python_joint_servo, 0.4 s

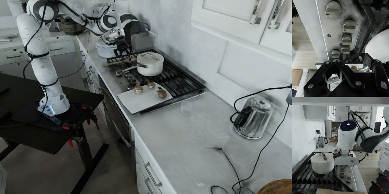R joints 49 2 8 -122 -36 113 116, 386 372 145, 40 -35 -85, 67 74 2, 54. Camera 905 -755 744, -25 76 -61, 95 31 0
arm.servo_j([0.853, 0.029, 0.147, -2.124, -0.629, 1.972, 2.020])
arm.gripper.move(0.054)

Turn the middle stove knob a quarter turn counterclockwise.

arm.servo_j([0.816, 0.086, 0.116, -2.219, -0.721, 2.120, 2.139])
arm.gripper.move(0.053)
